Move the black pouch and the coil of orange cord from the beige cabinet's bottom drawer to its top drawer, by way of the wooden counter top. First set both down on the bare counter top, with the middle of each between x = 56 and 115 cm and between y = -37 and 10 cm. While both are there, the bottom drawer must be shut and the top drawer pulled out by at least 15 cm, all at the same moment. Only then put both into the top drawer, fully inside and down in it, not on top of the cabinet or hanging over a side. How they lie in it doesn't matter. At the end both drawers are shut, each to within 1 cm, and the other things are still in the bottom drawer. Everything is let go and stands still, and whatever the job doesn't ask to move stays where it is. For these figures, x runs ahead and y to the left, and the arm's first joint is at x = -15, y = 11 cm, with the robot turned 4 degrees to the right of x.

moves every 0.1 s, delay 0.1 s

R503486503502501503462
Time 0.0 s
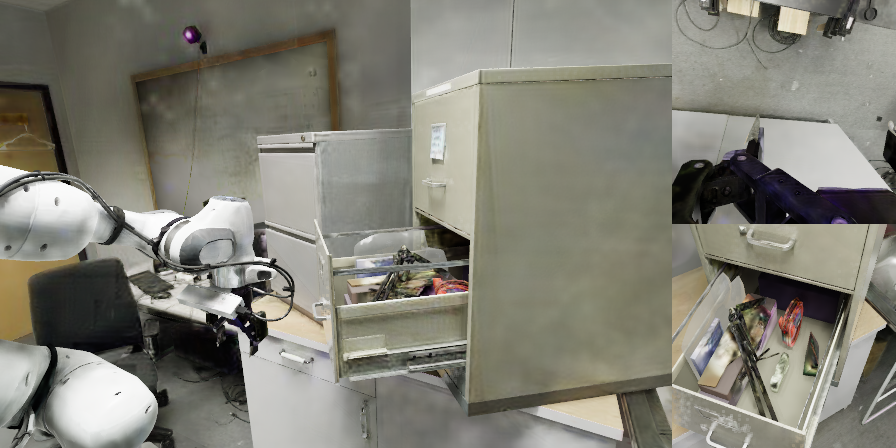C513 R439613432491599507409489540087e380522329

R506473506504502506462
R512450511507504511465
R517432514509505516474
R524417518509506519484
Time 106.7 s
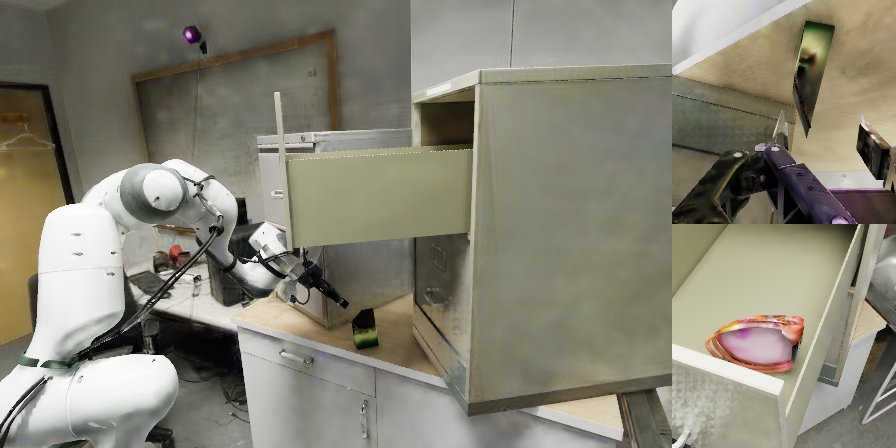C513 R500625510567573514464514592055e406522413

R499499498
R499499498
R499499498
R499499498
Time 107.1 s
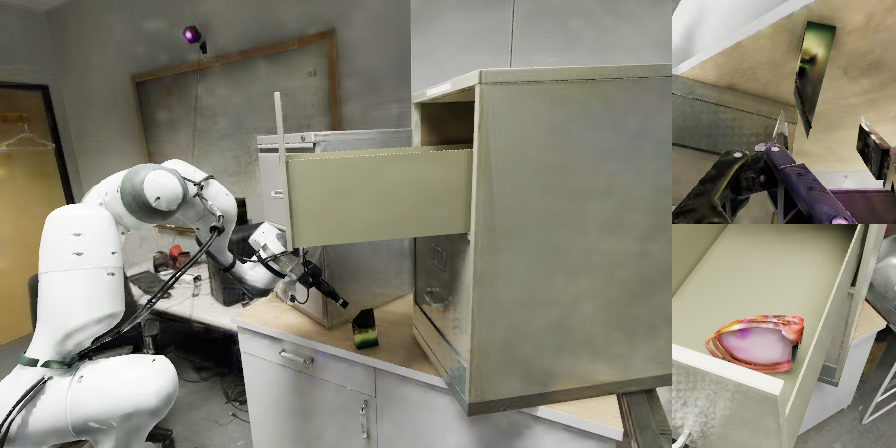C513 R500625510567573513465515592055e406522413

R499499498
R499499498
R499499498
R499499498
R499499498
R499499498
R499499498
R499499498
R499500498
R499501498
R499501499
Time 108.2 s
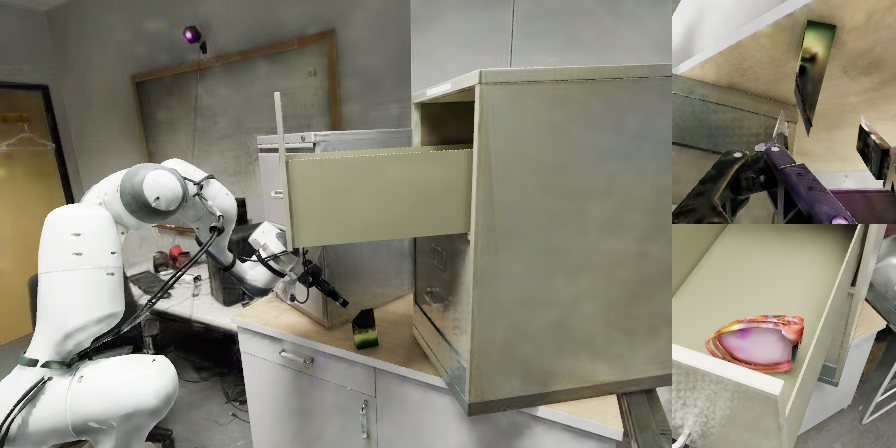C513 R499625510567573514465515593055e406522412

hold
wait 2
R508508502
R517517503
R528528506501501500500
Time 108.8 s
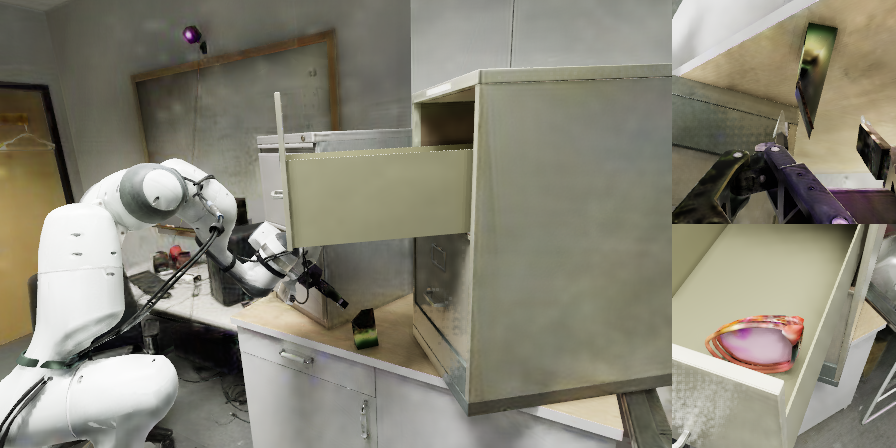C513 R500625509567573513465515593055e407522413

R537538510
R541543515
R542545520
R537541522
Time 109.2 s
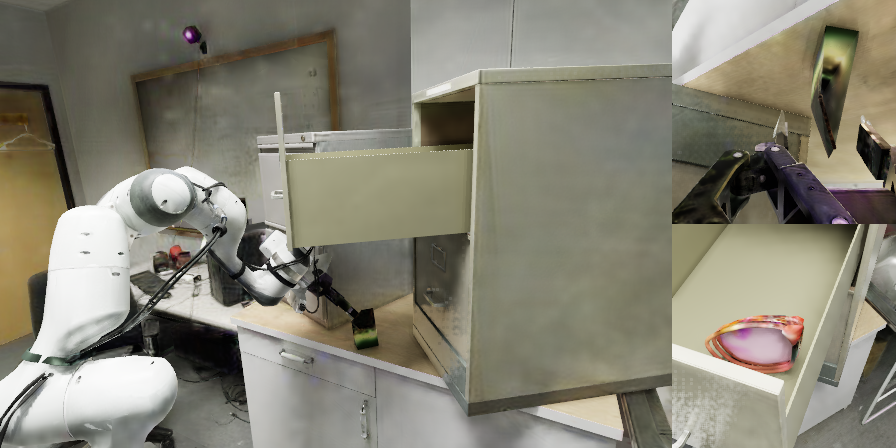C513 R508633507566574512467515593055e409526418

R531536522
R522526520
R514517518
R509511516
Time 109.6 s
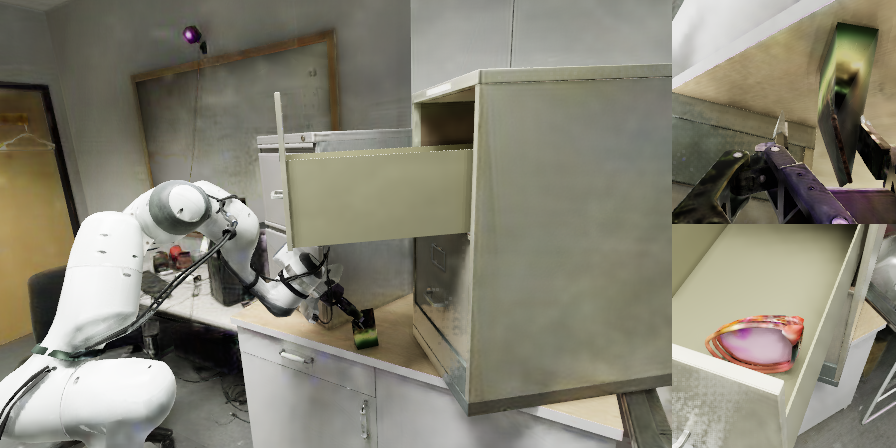C513 R515641509567574511467516593055e412533425

R506509514
R505509512501499500460
R505510511501499500460
R505509509501499500460
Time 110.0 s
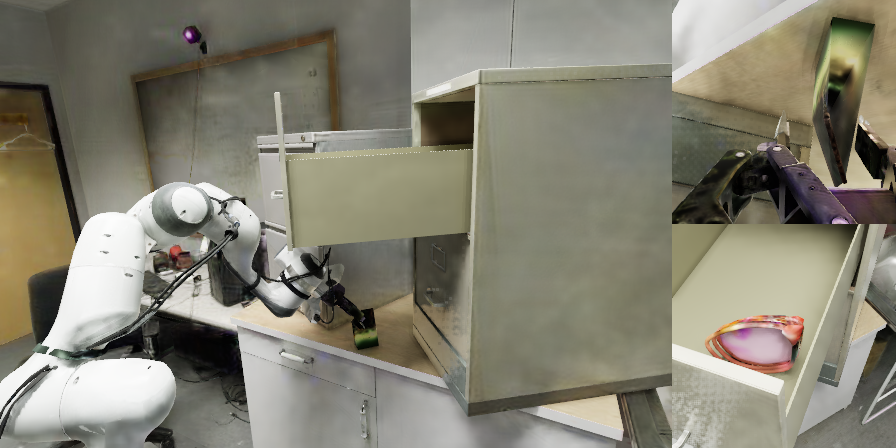C513 R516641511567573512467515593048e413534427

R504507506501499500460
R503504503500500500466
R501502500500500500475
R499502499500500500479
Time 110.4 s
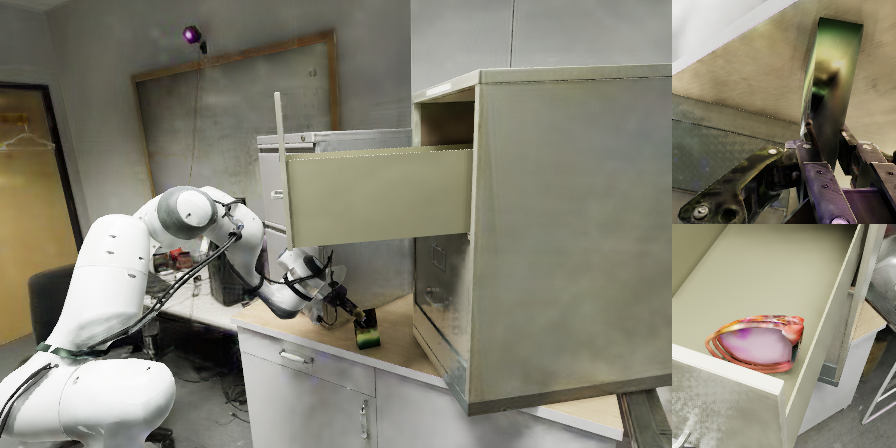C513 R517643513567573513466514593020e414536428

R498502498500500500479
R498502498500500500479
R498502498
R498502498
R498502498
R498502498
R498502498
R498502498
R498502498
R498502498
R498502498
R498502498
R498502498
R498502498
R494488498
R489473498499500499490
R478459499498499497490
R467446499497498495490
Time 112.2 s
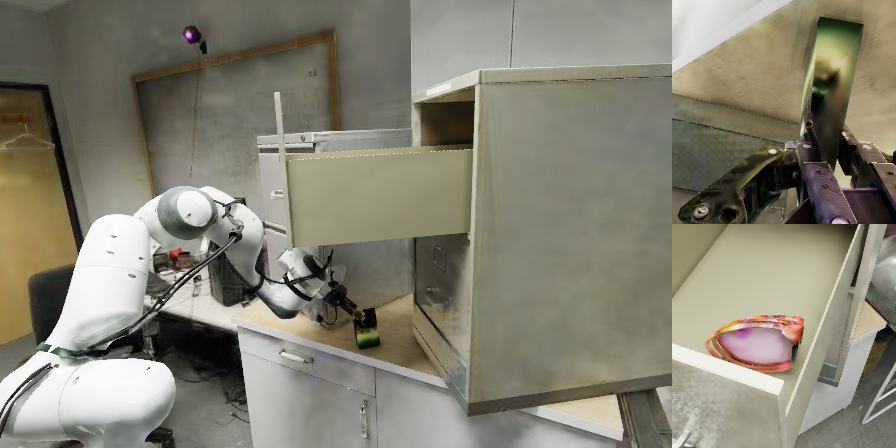C513 R516642514567573513466514593020e413536428

R456441498495498493490
R448442496494498492490
R438445496494498491490
R433448496493498490490
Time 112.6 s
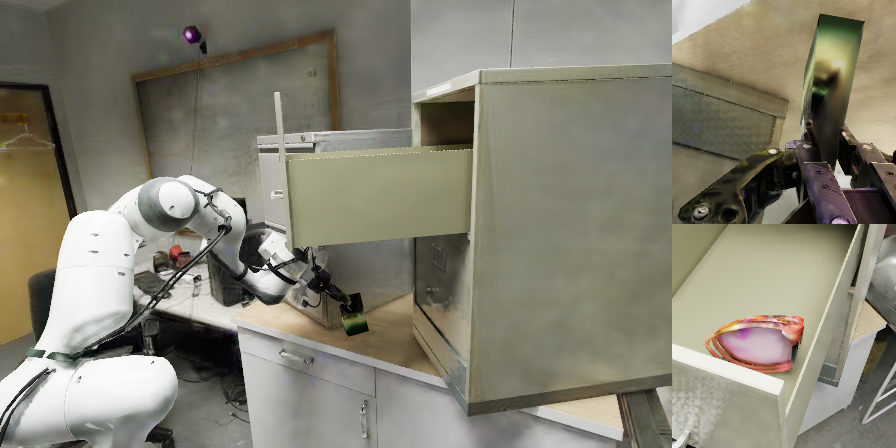C513 R504630518571569514462521590020e405530423

R428445499493496489490
R426441502492495489490
R430432505492494490490
R435425506492493491490
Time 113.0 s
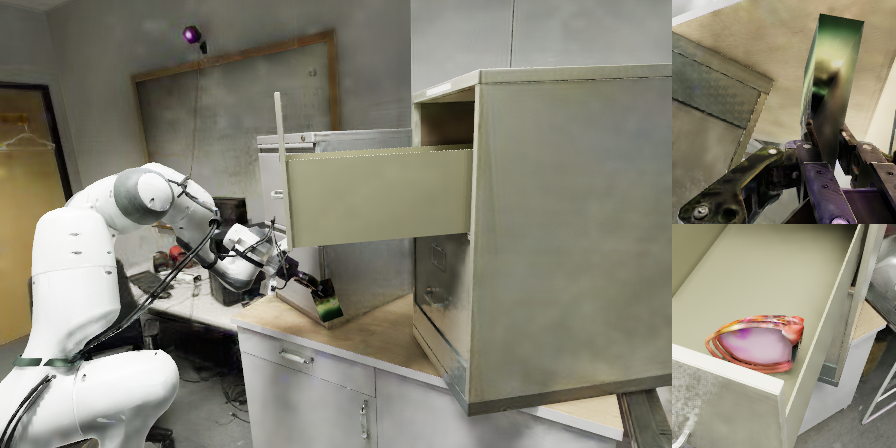C513 R482618523577562513459533585020e397524416

R444414508492491493490
R452405511492490494490
R461395512493489496490
R467389512493489497490
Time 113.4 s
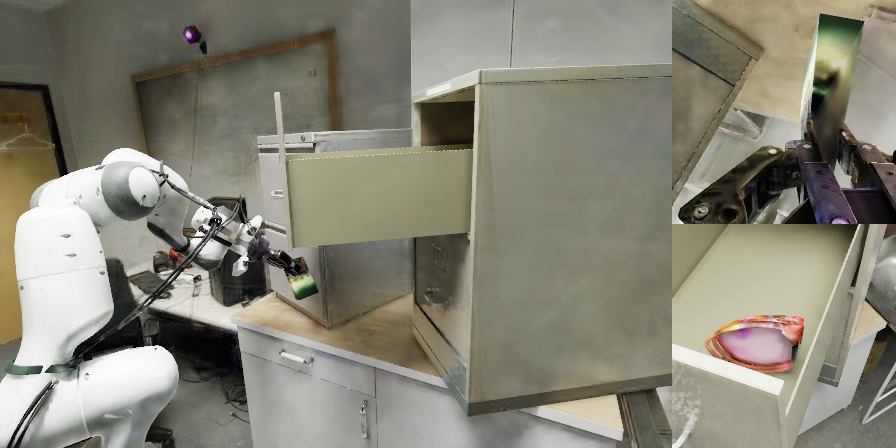C513 R462599529579559517453542577020e394519407

R474385510494488499490
R478385508494488500490
R483385505494488500490
R487385503494487500490
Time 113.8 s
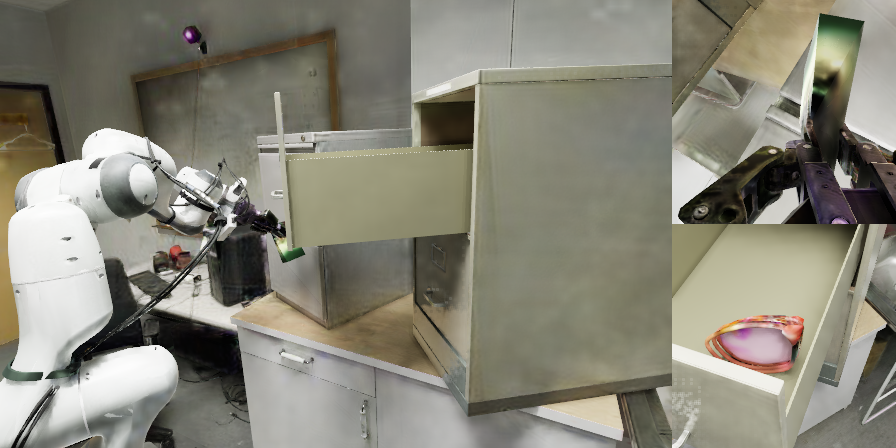C513 R453568536577558525442547567020e396516401

R494385501495486500490
R499385499495486499490
R508385495496485498490
R512385492496485497490
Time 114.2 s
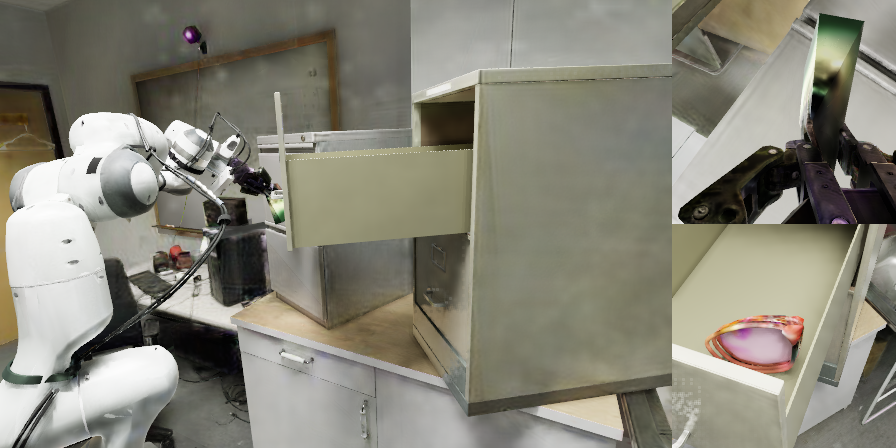C513 R449537539572560535432550554020e398514397

R519388487497484496490
R523391484497484495490
R527401480497484494490
R530408478496485493490
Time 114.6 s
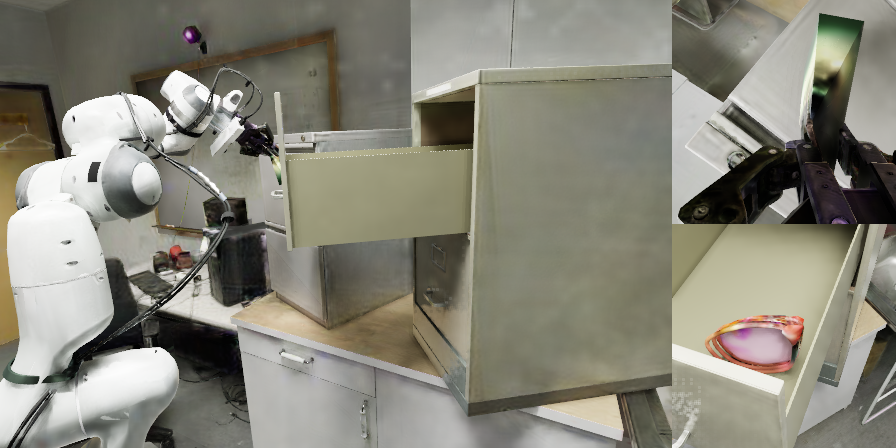C513 R454506538567558547425554539020e401514397

R532420476496486492490
R533429476495486491490
R533441476495487491490
R533450476494488491490
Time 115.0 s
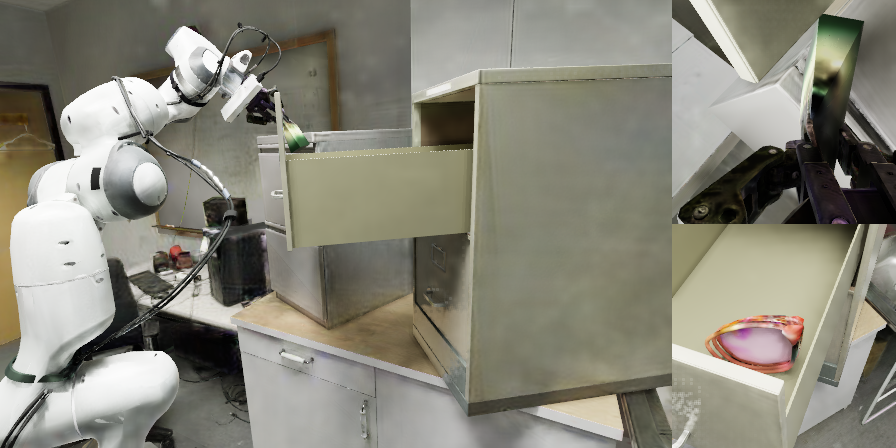C513 R463484532561556556424560524020e404514397

R536459474493489490490
R540465471492489490490
R542475467490488490490
R544482463488486491490
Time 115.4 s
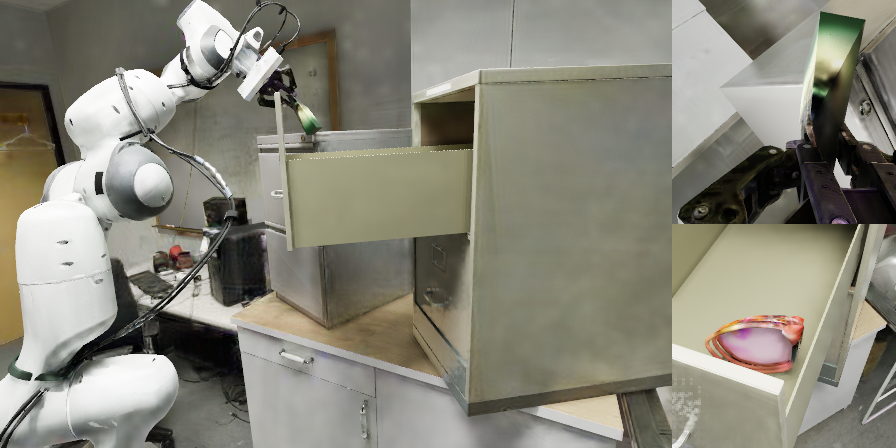C513 R474474526558554560427568509020e407515398

R544493459486485492490
R543502455484484493490
R537512453483483496490
R531519453482482499490
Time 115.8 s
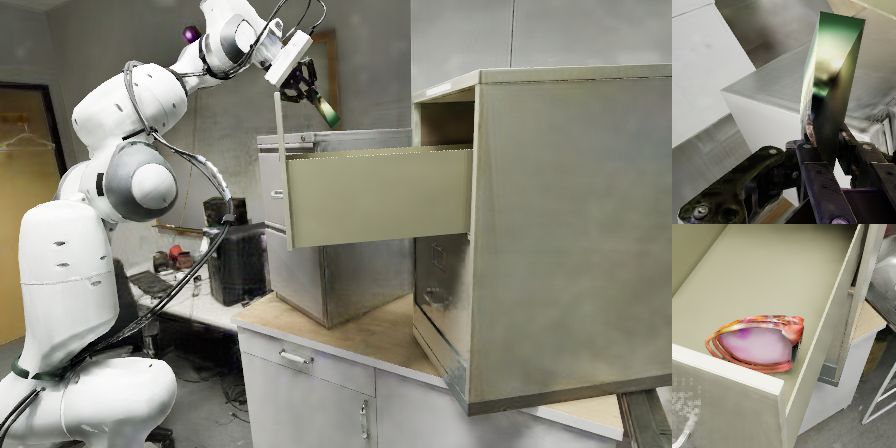C513 R489473516554558561434574489020e412514396

R521525456483482503490
R515528459484483505490
R507527465486484506490
R501524469488485507490
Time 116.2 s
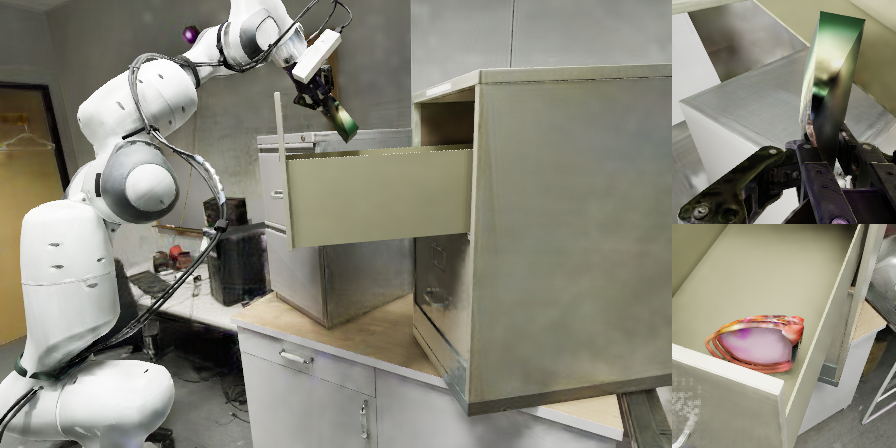C513 R498482506543570558436568465020e415514394

R496523473489486508490
R494523475490486509490
R492523477491487511490
R491523478491487511490
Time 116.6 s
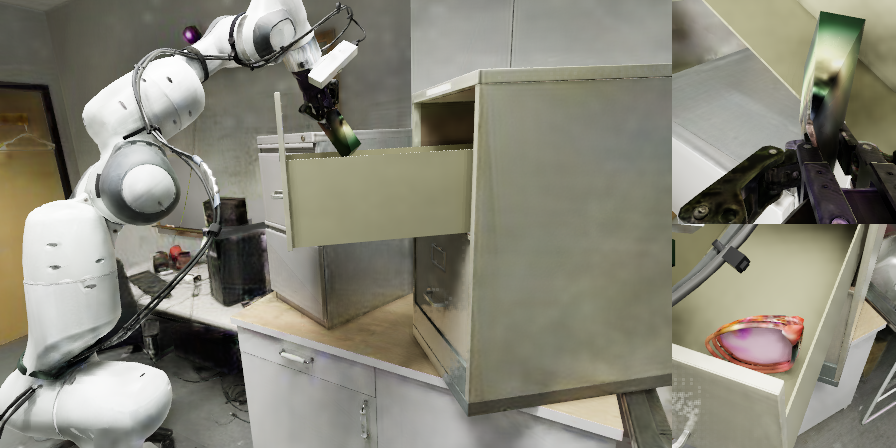C513 R497492499527579555436557448020e418515393

R487526478491486513490
R484528479490485515490
R479532479491484518490
R477535480491484519490
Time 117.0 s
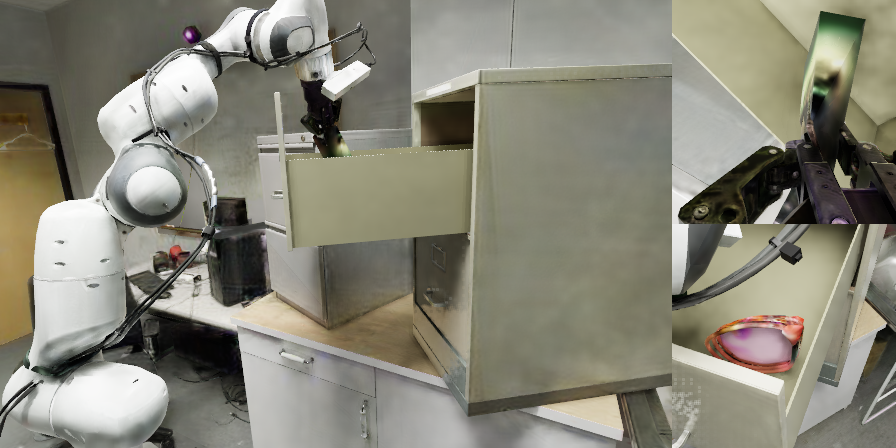C513 R494503494505587550437542434020e422516395

R475536482492485519490
R472536483493485519490
R471537485495487518490
R470539485496487519490
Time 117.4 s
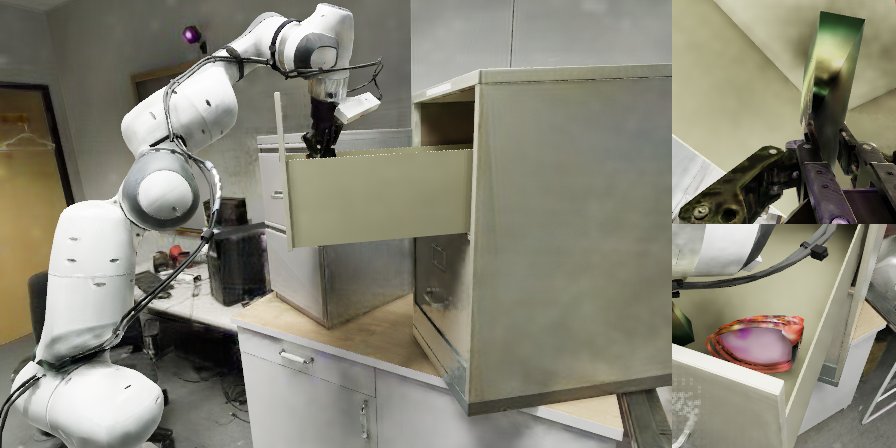C513 R488518490479589540442522422020e427519398

R473534486498490515490
R476527486499493512490
R479512486501496508490
R500500500500500500490
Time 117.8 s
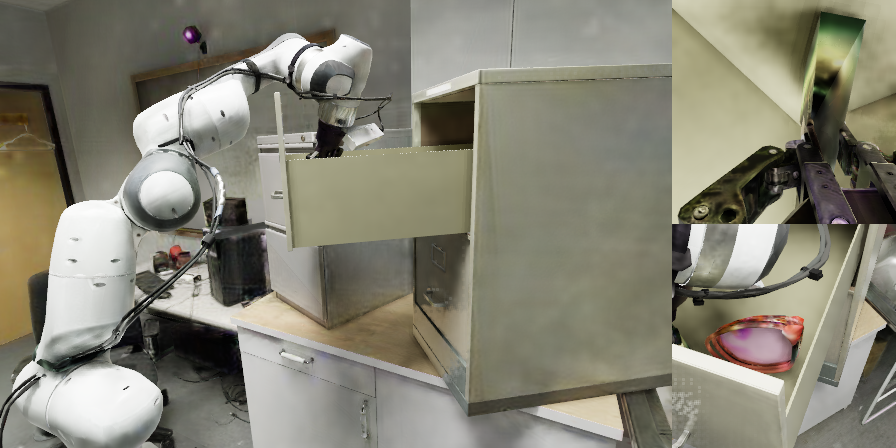C513 R486528490468588536445514418020e427519398

hold
hold
hold
hold
hold
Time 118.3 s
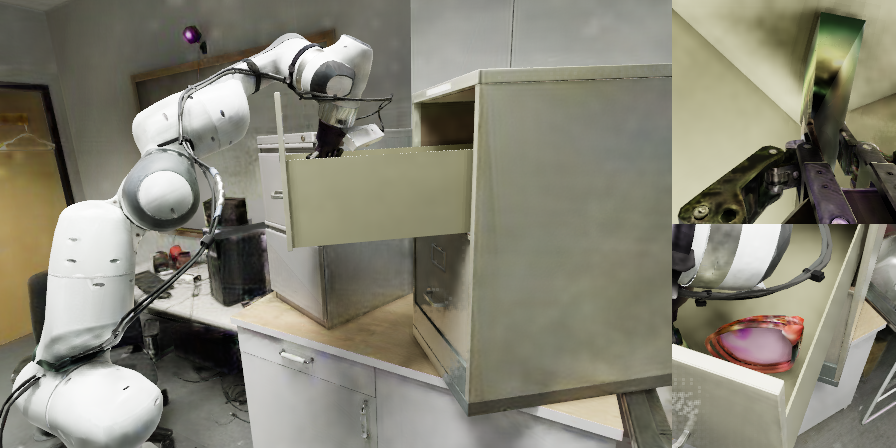C513 R486528490468587537445514418020e427519397

hold
hold
hold
hold
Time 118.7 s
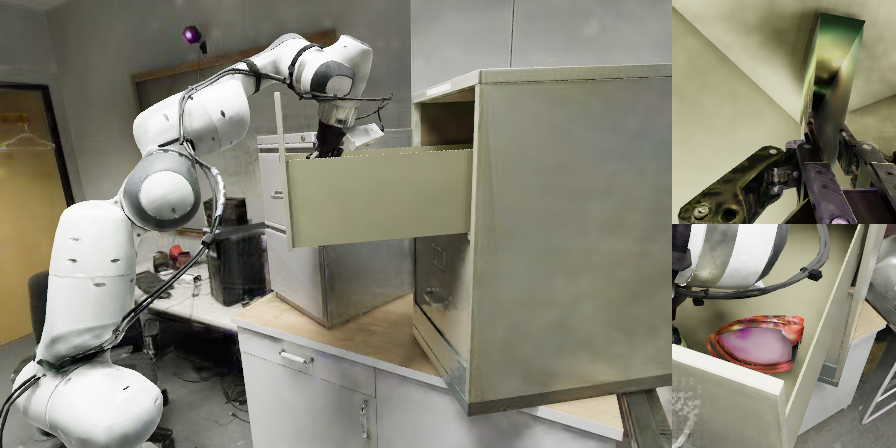C513 R486528490468587536445515417020e427519398

hold
R500500498500500500524
R500500498500500500524
R500500498500500500524
R500499498500500500516
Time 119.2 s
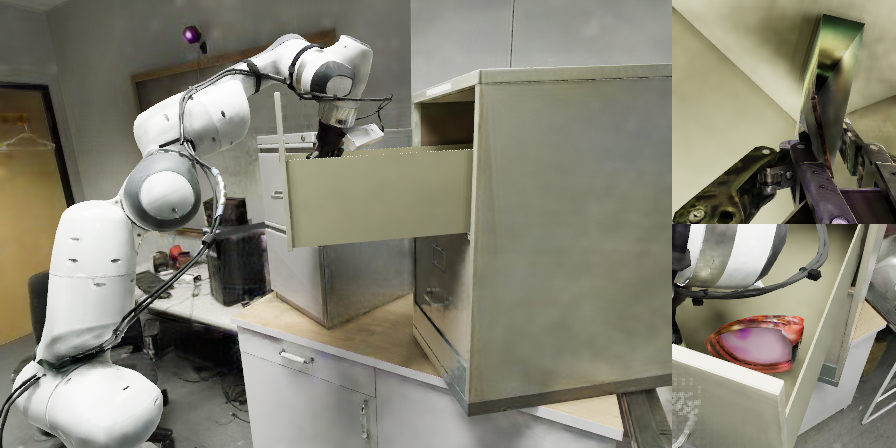C513 R486529490468588536445514417032e427519398

R499498497500500500507
R499497497
R499497497
R499497497
R499497497
R498497498
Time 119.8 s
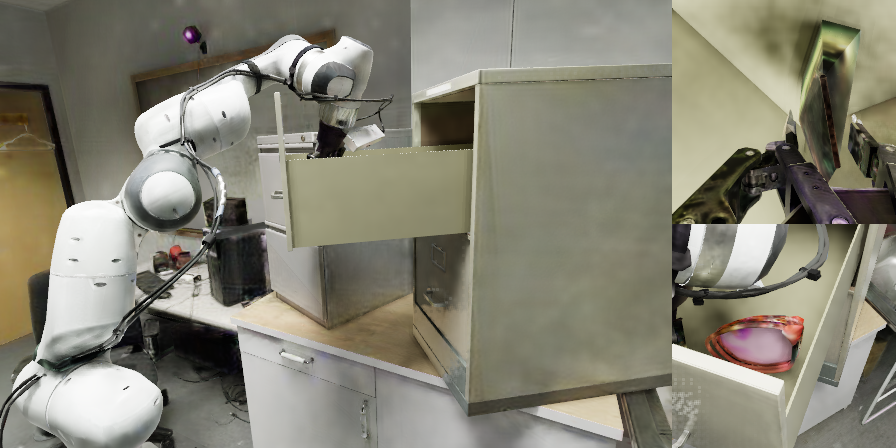C513 R486529490468588536445514418043e427519398

R498498498
R498499498
R501494497
R503488496500500499500
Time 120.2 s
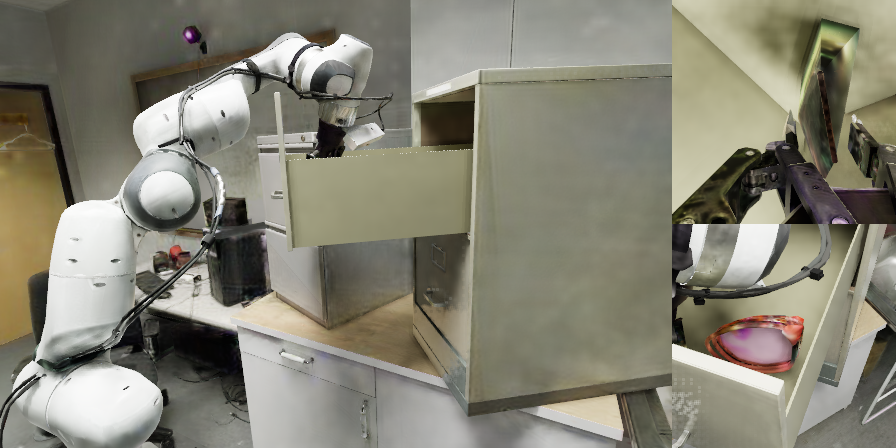C513 R486528490468588537445515418043e427519398

R507474499503502495500
R511464504506503492500
R511460511508504489500
R511459516509505487500
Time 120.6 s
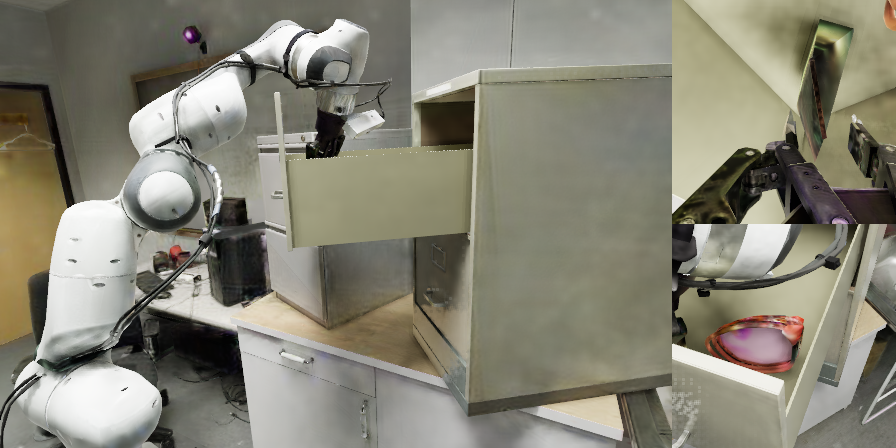C513 R488520487474588539446520419043e428519397

R512459522511507484500
R512459524512508482500
R508458525513508481500
R505457524513508482500
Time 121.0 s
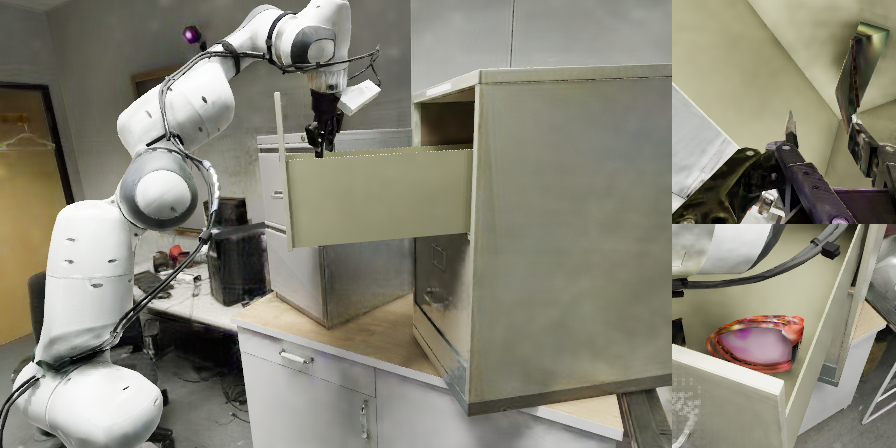C513 R492507492492587549446538424043e426518396

R502460523514507483476
R502464521513507485476
R500468520513507486478
R500469520513507486488
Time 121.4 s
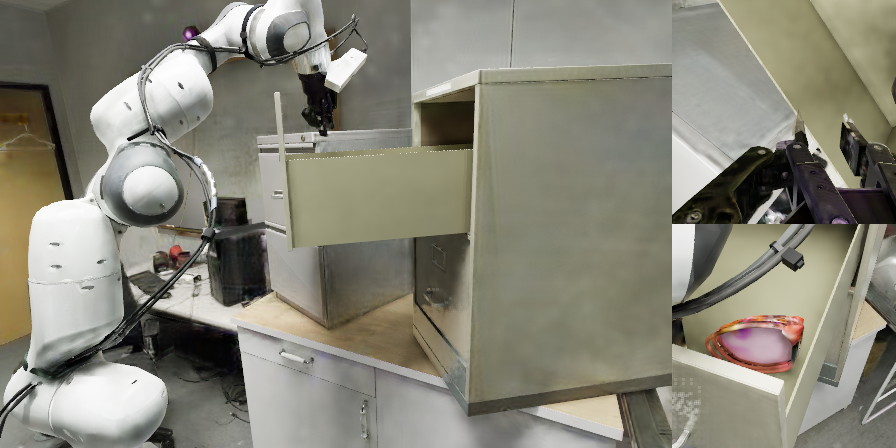C513 R495493498514579559451557434027e420515392

R499467520513507486500
R497465519514508485500
R495457517514511485500
R492451515515513485500
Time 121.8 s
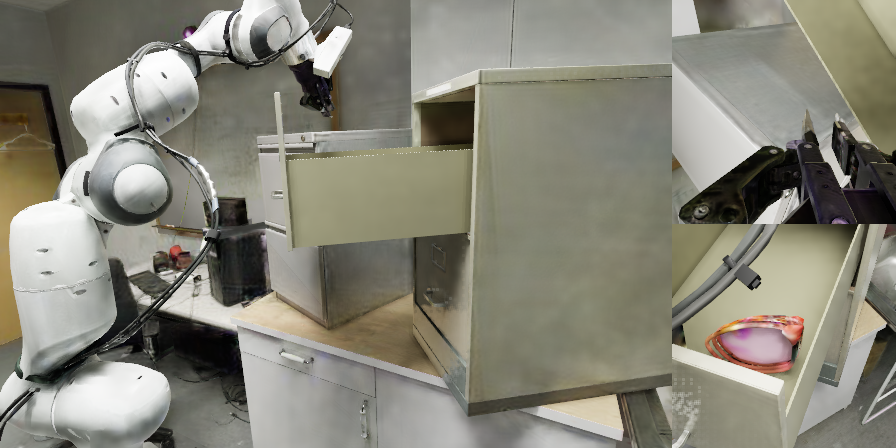C513 R496481503533568566458573446019e415512388

R484450508514515488500
R478452502512517491500
R466462494510518495500
R457468489509520498500
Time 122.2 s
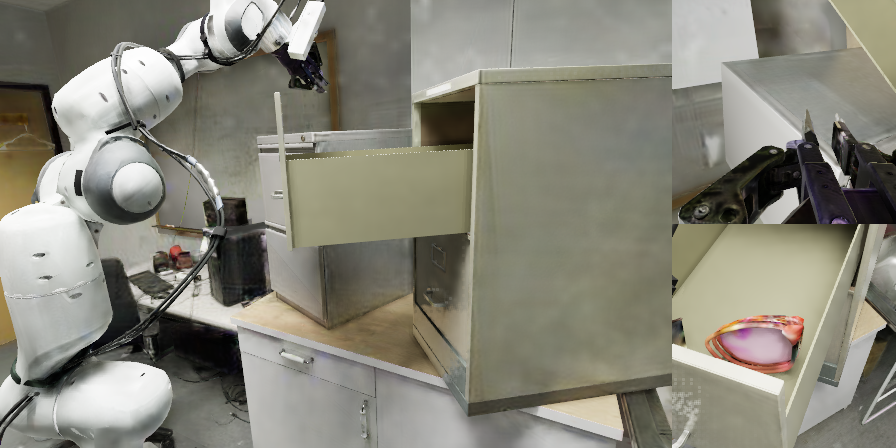C513 R492465504553554565461584462019e412511385

R448479486509519499500
R442491483508518500500
R441504482507517499500
R441515481506515499500
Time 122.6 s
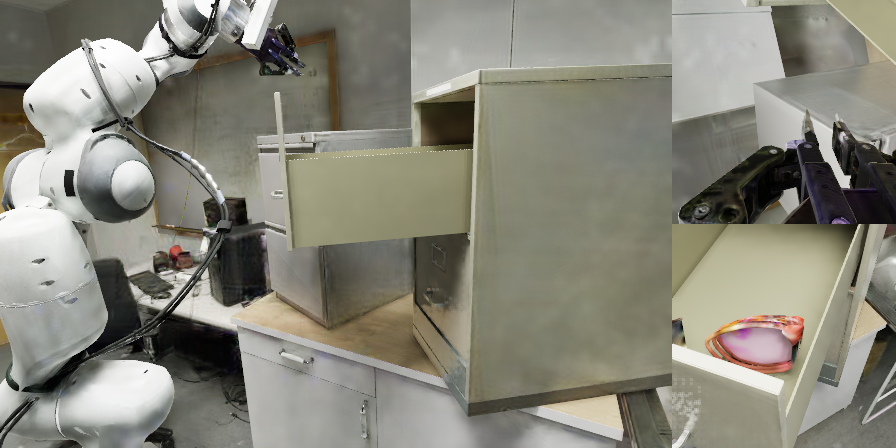C513 R477455499568545558460589478019e407510380

R443527481505515498500
R444536481505515497500
R449550481505515496500
R454561481504515495500
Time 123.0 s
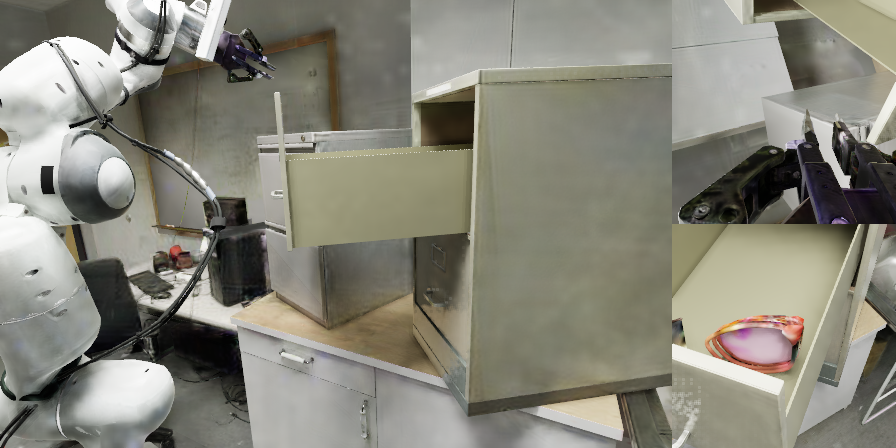C513 R460459495578539549460591490019e403509371

R470570483503514495500
R484575484502514495500
R505568487501512495500
R520560490500510496500
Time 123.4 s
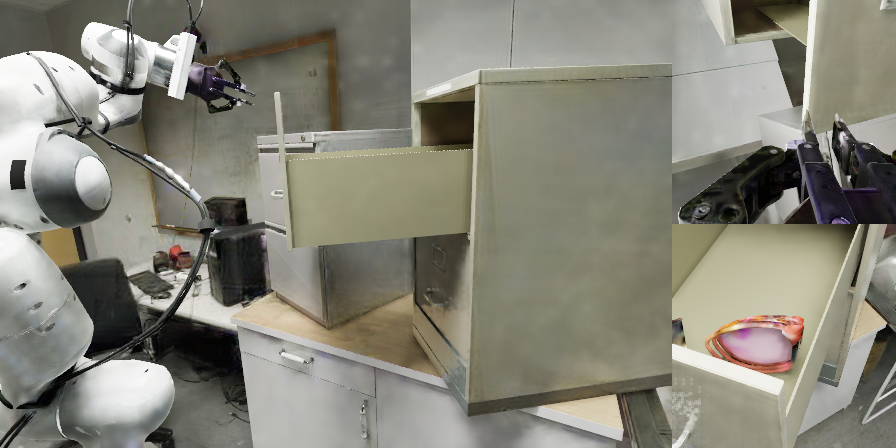C513 R448475492586534539464593497019e399509362

R531543493500507497500
R535529497501504498500
R526516500
R516510502
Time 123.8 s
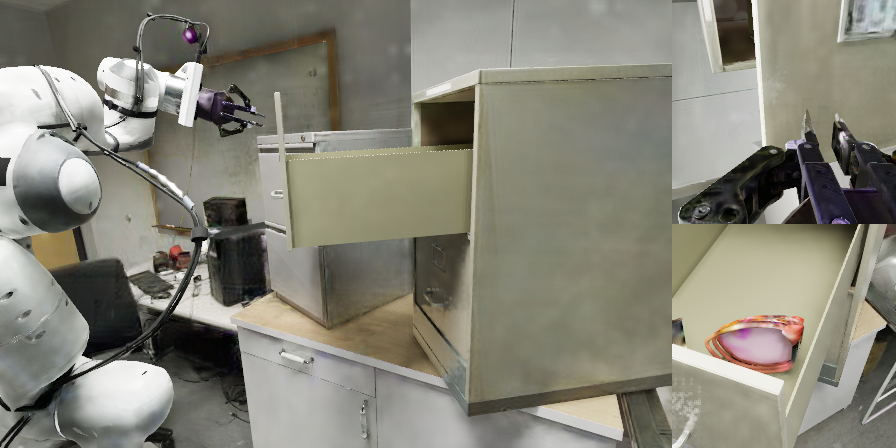C513 R456487490590532531467594499019e399510358

R507507502
R503506503
R503506504
R503506504
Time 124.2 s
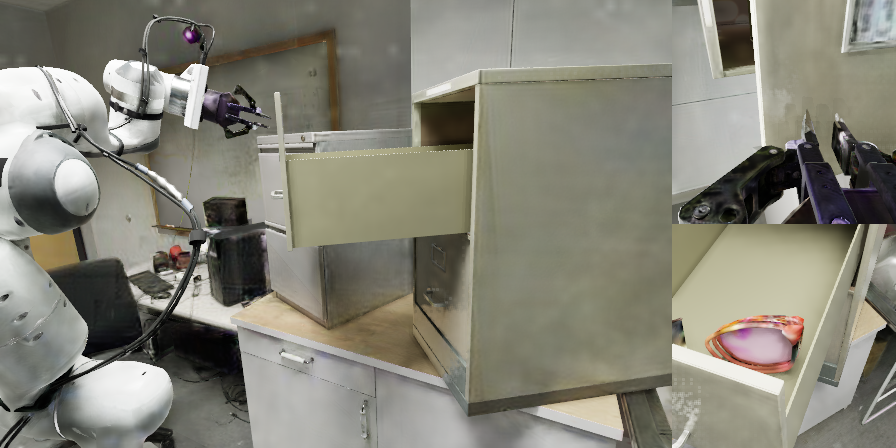C513 R458487490590531530467595500019e399510358

R503506503
R503504502
R502502500
hold
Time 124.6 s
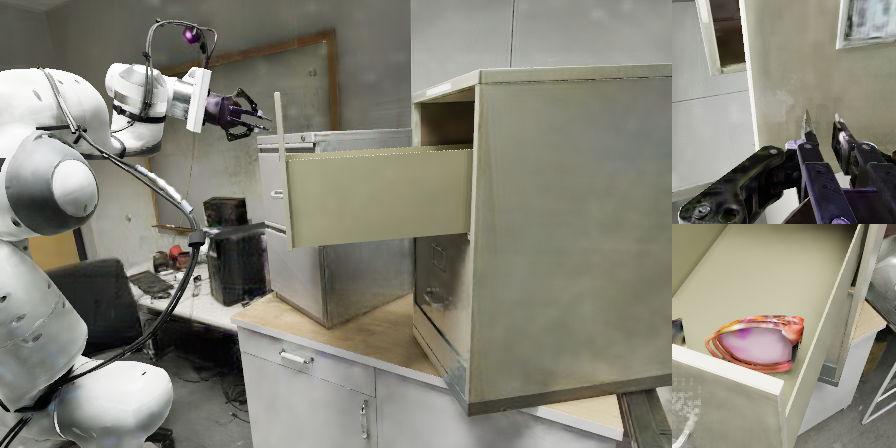C513 R459489491590531532467595500019e399510357

hold
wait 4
R504500502
R508500502
R511500503501501500500
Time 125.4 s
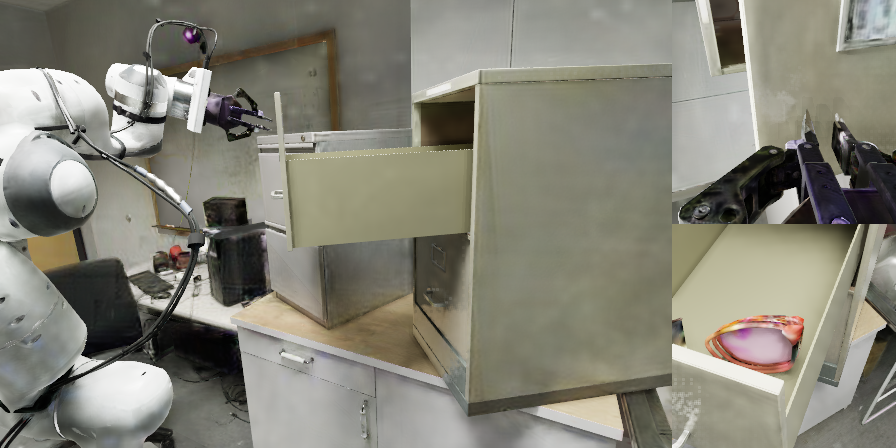C513 R459489490590531532467595501019e399510357

R513500503
R514500504
R514500505502501500500
R517500507
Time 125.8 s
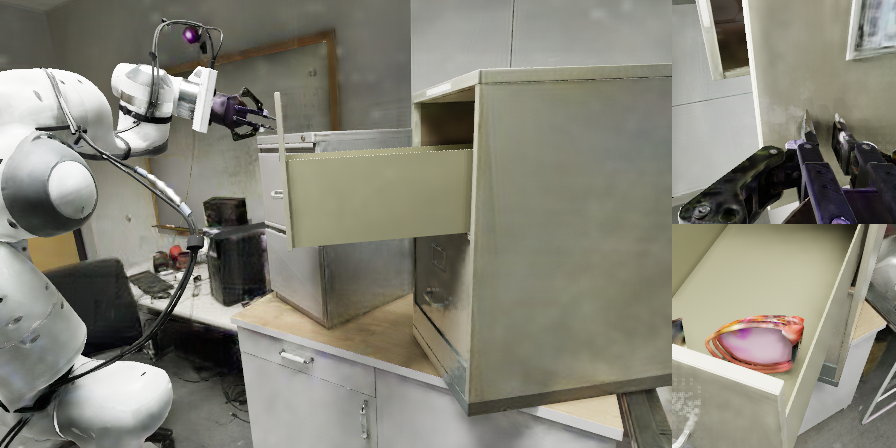C513 R462489490590530532467595502019e399510357

R523500507503502500500
R539500509504503500500
R554501510505504500500
R569501513506505499500
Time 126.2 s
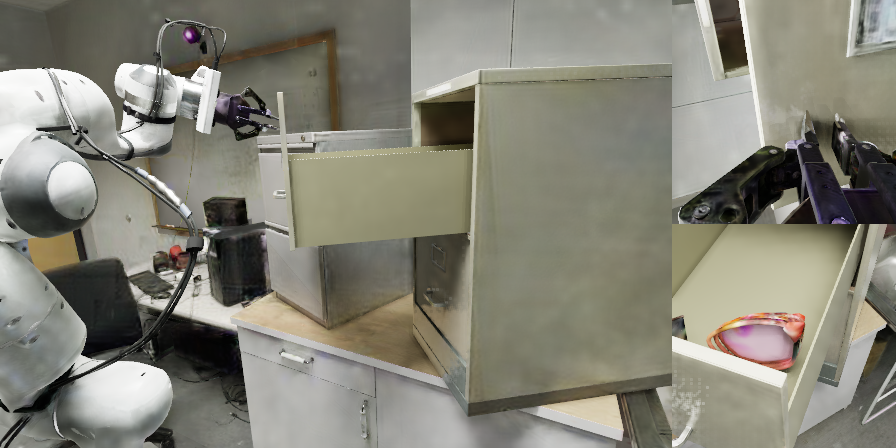C513 R465488491589530533467594505019e400510357

R578501514506506499500
R583501514506507499500
R584501514506508500500
R583501514506509500500
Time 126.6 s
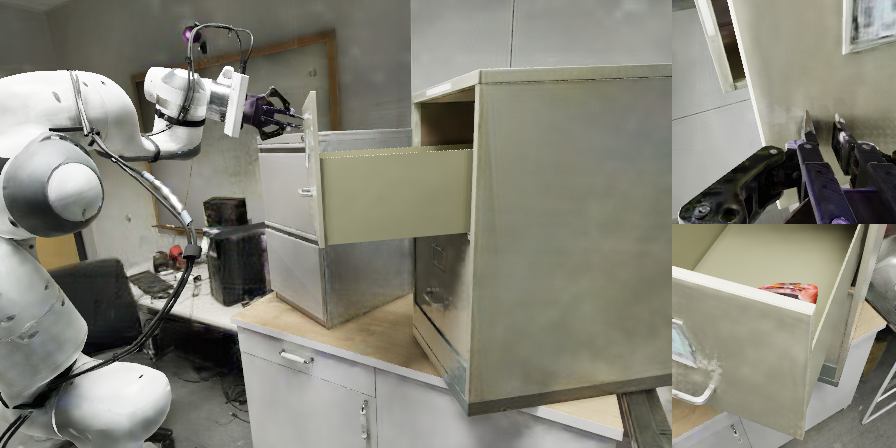C513 R481488494590527534468594512019e401509360

R583501513507509500500
R583501513507509500500
R584501513507508500500
R584501513507509500500
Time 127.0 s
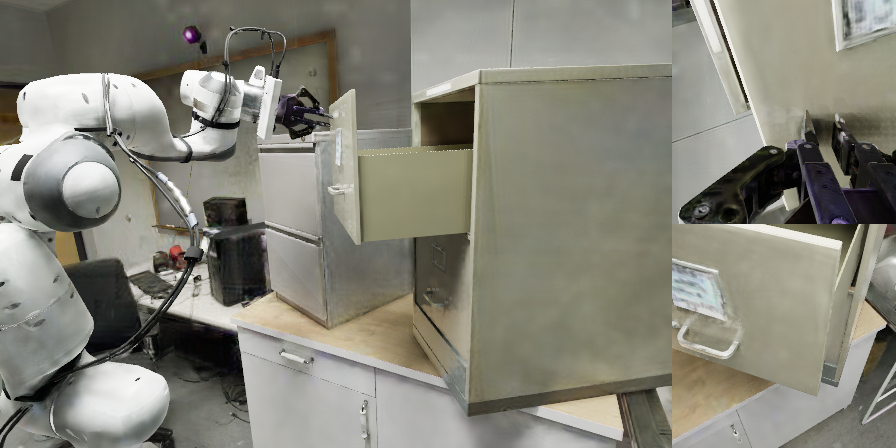C513 R499488497591524533468592521019e405509368

R584501512507509500500
R584502512507509501500
R584502512507508501500
R580502511507508501500
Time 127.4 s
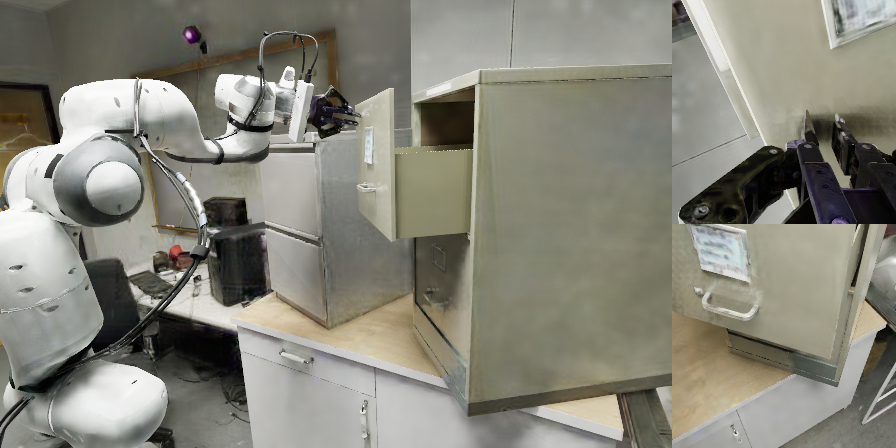C513 R518488500593521531469591529019e410510378

R577502510506508501500
R571502509506508500500
R565501509505507500500
R558501508505506500500
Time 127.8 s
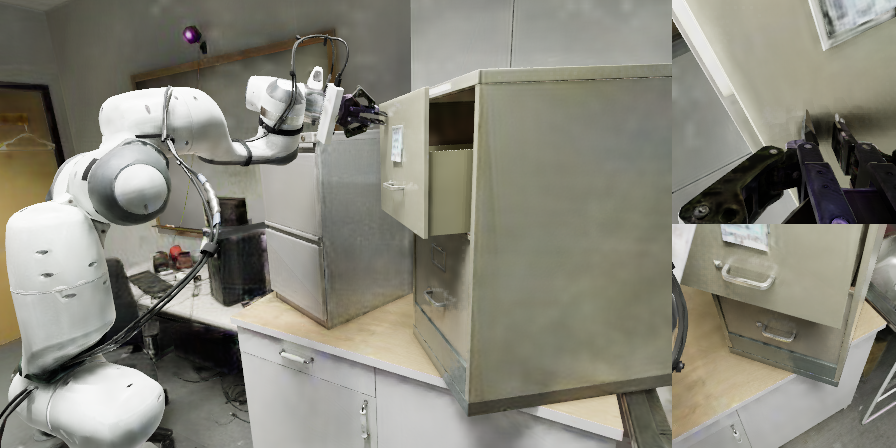C513 R535488502594520529470588536019e416513388

R553501508504506500500
R548501507503505500500
R544501506503505500500
R540502505502504499500
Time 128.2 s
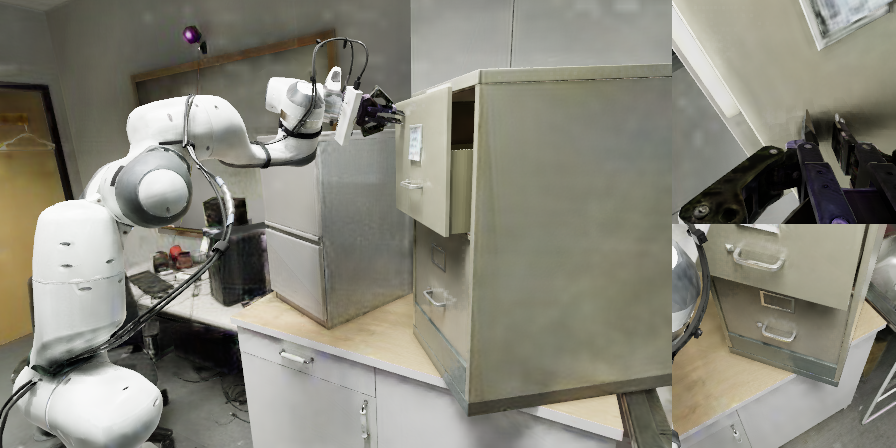C513 R546488503594519527471586542019e421516395

R537502504501504499500
R534502504500504499500
R532502503500503500500
R529502503500503500500
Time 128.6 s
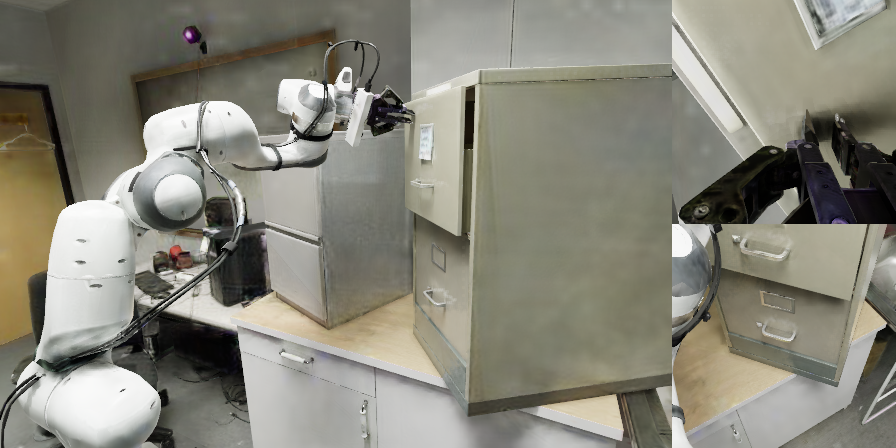C513 R552488504595518526472585545019e425519400

R528502503
R526502502499503499500
R525502502499503499500
R523503502
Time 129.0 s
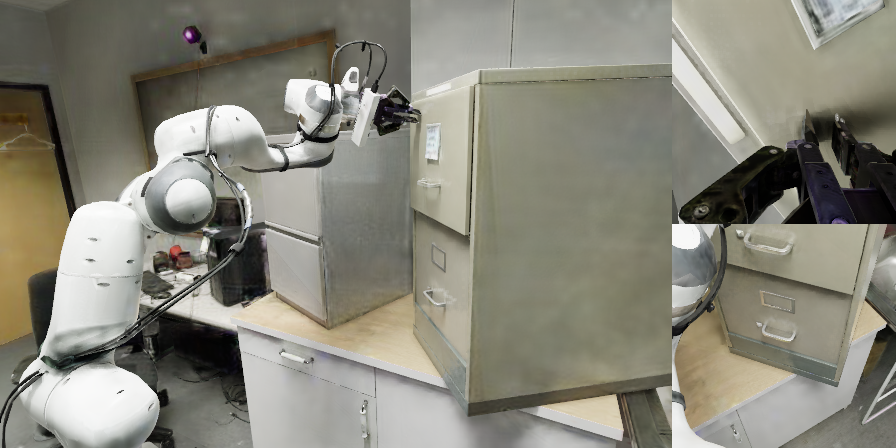C513 R556488505595517526472584547019e428521403

R523503502
R520503501
R517503501
R515503500
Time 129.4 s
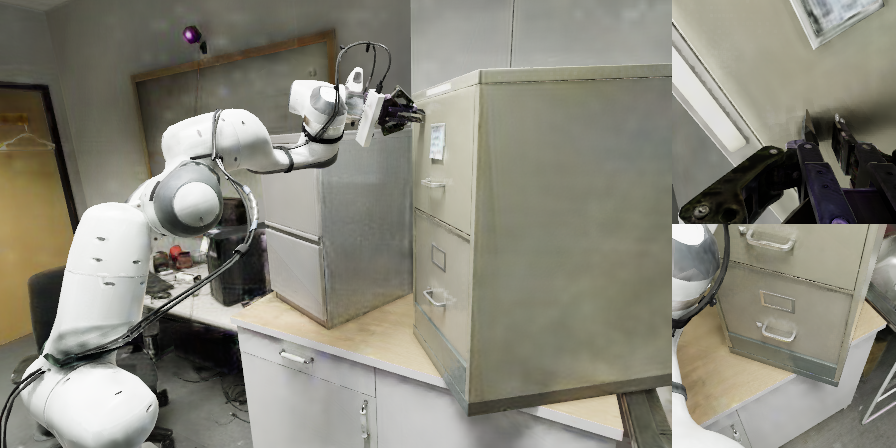C513 R559488505595517525473584547019e430523405

R513503500
R513503500
R513503500
R513503500
R513503500
R496501497498501500540
R479500495498501500540
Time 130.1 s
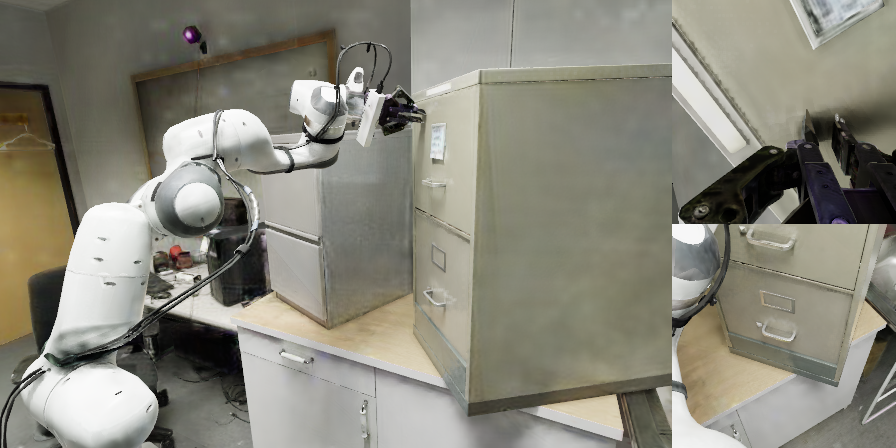C513 R559488505595517525473584547020e430523405

R463500492498501500538
R448502491499501501529
R441506490499501502520
R440510487499501504511
